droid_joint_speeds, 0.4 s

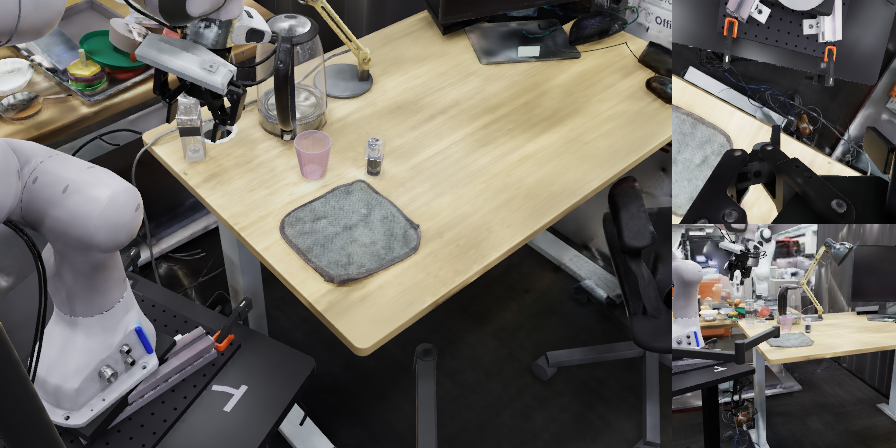R joints 3 -46 -14 -156 1 100 -17, 259 -19 289, -17 20 -97, -17 96 22, 75. Camera -418 -669 976, 62 35 -70, 50 -87 0

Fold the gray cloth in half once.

[0.01, 0.20, -0.20, -0.04, -0.22, 0.30, -0.52, 0.23]
